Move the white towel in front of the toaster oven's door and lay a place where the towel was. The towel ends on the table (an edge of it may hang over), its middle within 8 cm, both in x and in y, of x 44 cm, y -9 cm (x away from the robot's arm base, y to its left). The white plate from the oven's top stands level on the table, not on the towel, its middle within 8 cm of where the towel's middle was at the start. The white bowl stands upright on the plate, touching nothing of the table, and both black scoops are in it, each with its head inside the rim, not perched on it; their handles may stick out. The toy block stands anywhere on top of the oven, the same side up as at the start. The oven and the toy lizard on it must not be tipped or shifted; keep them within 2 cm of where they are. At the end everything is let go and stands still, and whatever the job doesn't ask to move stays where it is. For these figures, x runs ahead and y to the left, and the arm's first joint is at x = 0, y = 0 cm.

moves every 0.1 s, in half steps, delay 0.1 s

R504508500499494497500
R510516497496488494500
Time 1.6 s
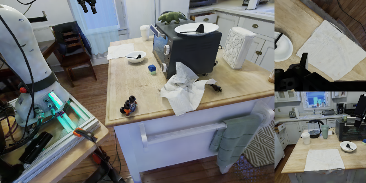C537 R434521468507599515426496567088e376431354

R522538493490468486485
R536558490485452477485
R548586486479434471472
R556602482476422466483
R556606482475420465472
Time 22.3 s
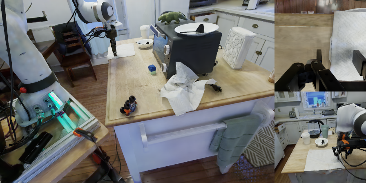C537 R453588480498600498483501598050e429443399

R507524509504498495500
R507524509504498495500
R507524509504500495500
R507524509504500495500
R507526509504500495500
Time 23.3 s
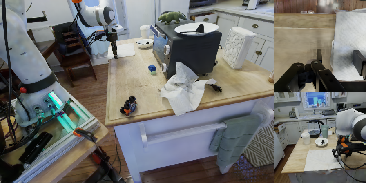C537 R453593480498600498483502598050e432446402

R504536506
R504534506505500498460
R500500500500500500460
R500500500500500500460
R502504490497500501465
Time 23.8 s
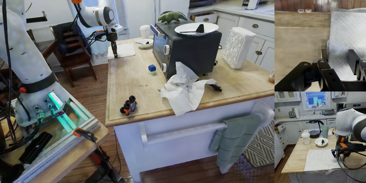C537 R453593482499600500482500598031e431446403

R502508484496500500475
R500512487497500501485
R499510491500500500492
R499508491500500500492
R499508491500500500492
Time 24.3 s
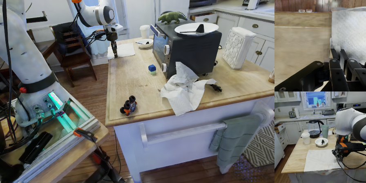C537 R453593482499600499483501598009e431446402

R499498491
R501486492
R505466470
R508448450
R520440411
R530438383
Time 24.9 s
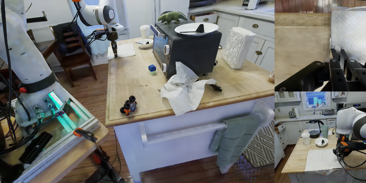C537 R454591479497600499484501599009e430444400

R542448364500496494492
R548458358501498492492
R551468361503498492492
R553476368505498493492
R560480373505496491492
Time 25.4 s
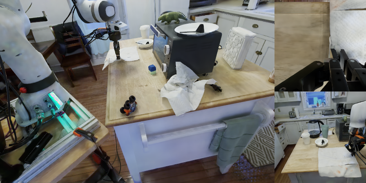C537 R463586456496600497485502599009e424437389

R566482375505496491492
R569484378503496491492
R570484381503498491492
R573484384503498491492
R574486387505498491492
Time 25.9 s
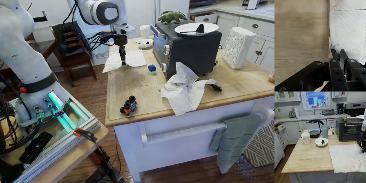C537 R474587433496600497485502599009e422434382

R571498394503496492492
R567512401503496492492
R557518421503496492492
R549524437503494492492
R536522460503494492492
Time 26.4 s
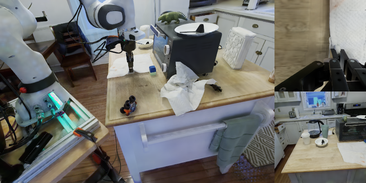C537 R485589413496600498486502599009e424434377

R531516475503494492492
R525508490503494492492
R522500499503494492492
R521496501503494492492
R520494503503494492492
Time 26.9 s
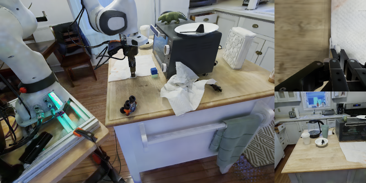C537 R487592409497600498486501599009e428436376

R520492503503494492492
R518494503502494494492
R515494499500496494492
R511496500
R506498500
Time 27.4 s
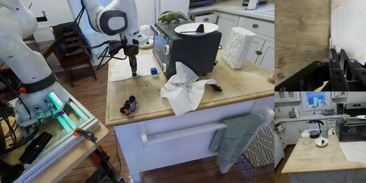C537 R489591409499600499484501599009e428436376

hold
hold
hold
hold
R497498501500502500532
R497498501500502500532
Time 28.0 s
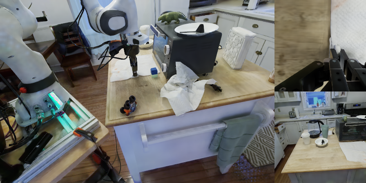C537 R490591409500600499483501599009e428436376

R497498501500502500531
R497498501500500500520
R497498501500500500510
hold
hold
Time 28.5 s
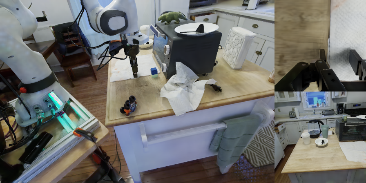C537 R490591409500600499484501599041e428436376

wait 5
R498490499
R498480499
R498452499
R496428499
R509402488499498497506
R524384477499496491506
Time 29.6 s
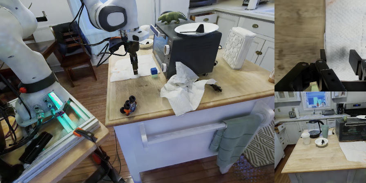C537 R491586410501600500486500599041e423434376

R549400460501496481515
R563422451502496473511
R559454449502496473515
R556476452503496474506
R542492460501494481507
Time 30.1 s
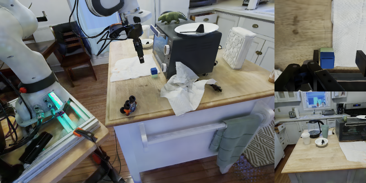C537 R502570406516599502486500599061e411430375

R531498469501494485500
R518500479499494491500
R512502485500496496500
R507504488
R505504487
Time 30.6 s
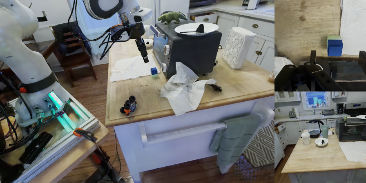C537 R506568403523597503485500599066e410430374

R505504487
R505504487
R504506489
R503506492
R501504498
R501504503
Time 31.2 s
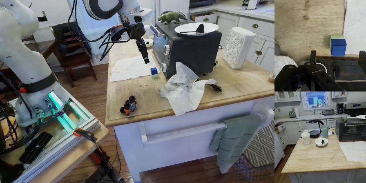C537 R507569401524597503485501599066e411430373

R500504504
R500502504
hold
hold
hold
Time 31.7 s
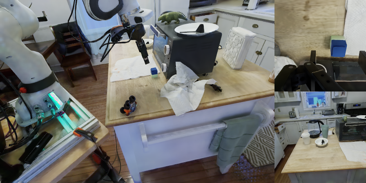C537 R507569402524597503484501599066e412430373

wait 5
R508510503503500499500
R512522507503500497500
R524548515508500495500
R532570523512500492500
R535580521511502493500
R532584518510502497500
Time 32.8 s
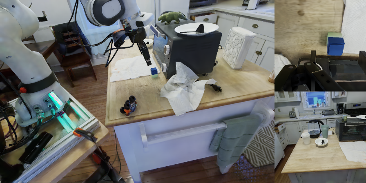C537 R510573404528596507482498598066e418432373

R530580517506504500492
R527572519504504500492
R523558517502504501492
R519546513
R512530507
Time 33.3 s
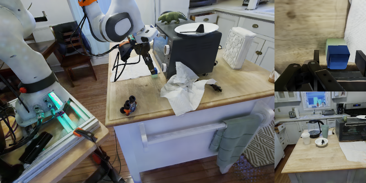C537 R514586406529595510481495598056e433438374

R509516503
R504508500
hold
R500502500498504499460
R498502499498504499460
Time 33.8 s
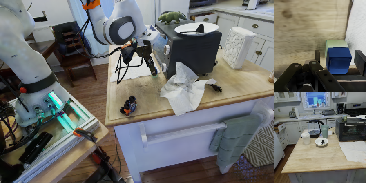C537 R515589407529595510482495598054e436440376

R497502501498502499460
R499500502500502500460
R500500500500502500469
R501500498500500500469
R499500497500500500469
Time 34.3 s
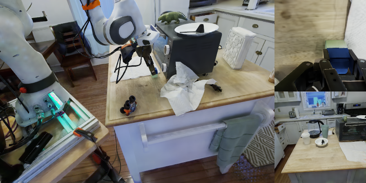C537 R515589407529595509483495598031e436440377

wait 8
R498488499
R496476499
R492438499
R486402497
R481358495
R473326492493498502490
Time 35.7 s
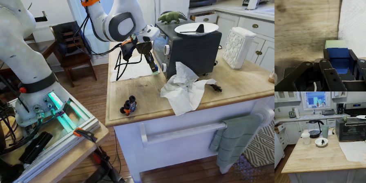C537 R517583409530595512484492598031e431438375

R463306497491496501490
R456298503490494503490
R456300509493494502490
R462302516495496502490
R483318534
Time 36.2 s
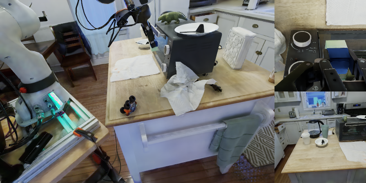C537 R516550410530595510485495599031e403429375

R502332548
R534356568497496503490
R560378584496498505490
R580406594495500507490
R594430597497500508490
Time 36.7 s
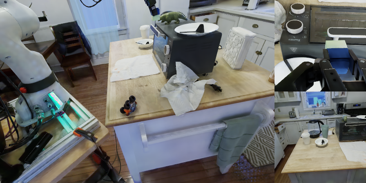C537 R519522417533594507483498599031e389428377

R592454585497500508490
R584466572499500508490
R563478555499500508490
R542484541501502509490
R521488529499500508490
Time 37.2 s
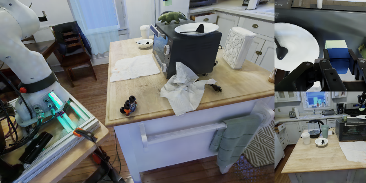C537 R535511431533594505483501599031e406429377

R506492519499500508490
R496494516500500506490
R491496512500500506490
R490496511500500506490
R490498511498500506490
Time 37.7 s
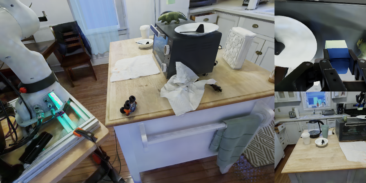C537 R538510433532594505484500599031e411430377

R492496510
R496498505
hold
hold
hold
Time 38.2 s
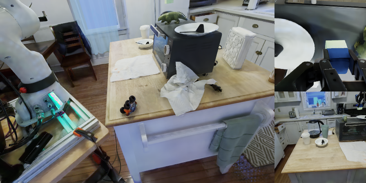C537 R537510434530595505484500599031e411430377

hold
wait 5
R508508503
R516514504
R536540511
R557562519
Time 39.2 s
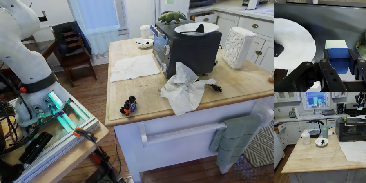C537 R538511434530595504484502599031e413431377

R560586522
R557604525506500500490
R540606525506500500490
R524598522507500498490
R515578518
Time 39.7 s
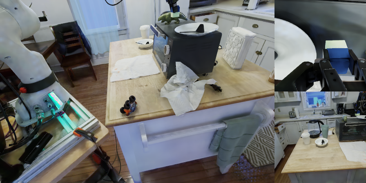C537 R545526434529596503484501599031e425434376

R506564513
R501550509
R498540506
R498526506
R499516504
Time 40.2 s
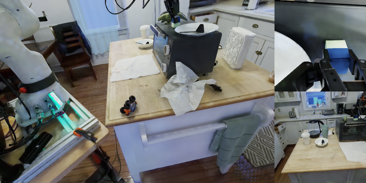C537 R546536436528596505484500599031e431437376

R499510504
R499506504
R497508503
R497508503
R495506502
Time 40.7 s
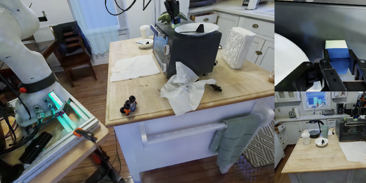C537 R547537436529596505484500599031e431437376

R496504500
R492504497
R492504497
R492504497
R492504497
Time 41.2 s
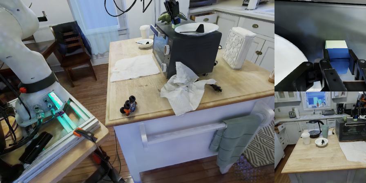C537 R547538437531595506484499599031e430437376

R494504498
R495504496
R497504497
R497504497
R497504497499500502519
R497504497499500502519
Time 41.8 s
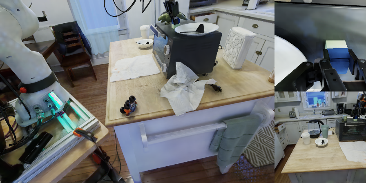C537 R547538437531595506484499599031e430437376

R497504497499500502519
R503498499499500502511
R509488503
R511484504
R511486504
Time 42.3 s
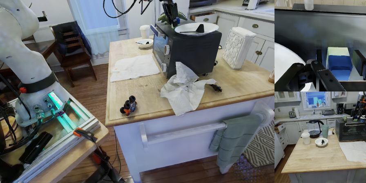C537 R545540436529595505484500599051e430437376

R509488503
R504494501
hold
hold
R499504504
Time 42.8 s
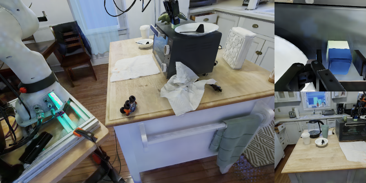C537 R546538436530595505484500599051e430437376

R499492504
R500482504
R500450504
R499424504
R499402485508498503500
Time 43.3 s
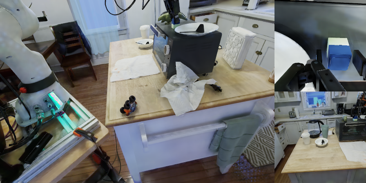C537 R547535436530595504485500599051e429437376

R499390461513500505500
R508416415528504510500
R517446374542506518500
R524476343552510521500
R530494326556510521500
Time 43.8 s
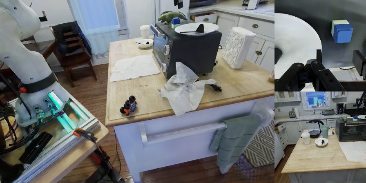C537 R548519426523595519489483598051e424434373

R532502326558512522500
R533500335560512522500
R537500349563512521500
R541504360563512521500
R540522376559508513488
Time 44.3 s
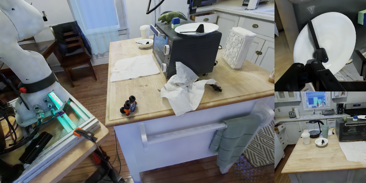C537 R551518396512587548502451587051e426435364

R536536392555504508488
R528550419549502501479
R522556442544502497488
R516548461532502495486
R512536474523500496500
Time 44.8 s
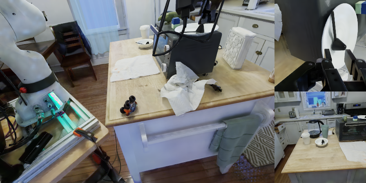C537 R555525376509565575509424564026e437443349

R510518485512500496500
R510506489508502496500
R510500491
R506500489
R506504489
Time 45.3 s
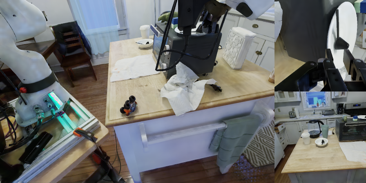C537 R556527375509559580508419559023e440446346

R504506489
R504506489
R503506491
R502506494
R503504499
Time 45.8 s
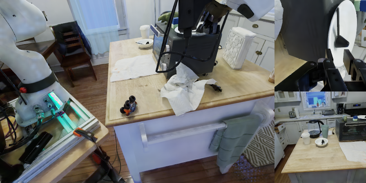C537 R556528373511558581508419558023e440446345

hold
hold
hold
hold
hold
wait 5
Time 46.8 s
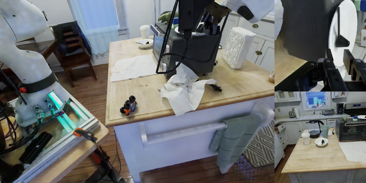C537 R556528373511558581508419558023e440446345

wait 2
R500512506
R500524513502500501500
R501542526506500500500
R503560537509500499500
R504558542509500499500
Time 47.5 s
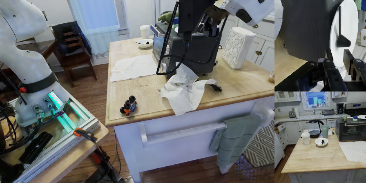C537 R557530375511557581508418557023e441447345

R504550542
R504534542
R504520540
R504512542
R501510543
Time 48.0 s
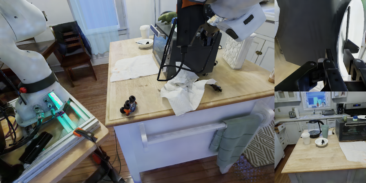C537 R558537381511554583508416554023e444449345

R501510539
R498512533
R496510522
R495508513
R496506505
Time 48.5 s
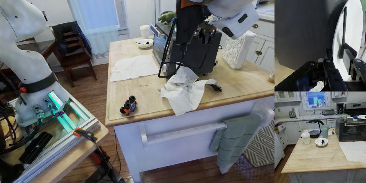C537 R559538388511554583507416554023e444449347

R495506502
R495506502499500502478
R495504502499500502478
R497504503500500500481
R497502501500500500492
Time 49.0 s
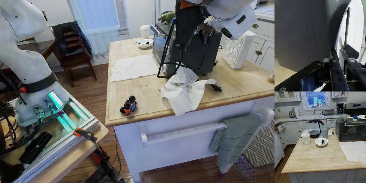C537 R559539388511554583507416554009e445449347

hold
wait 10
R498490499502500501497
R498478499504500500497
R497446501511500498497
R497414503520500497497
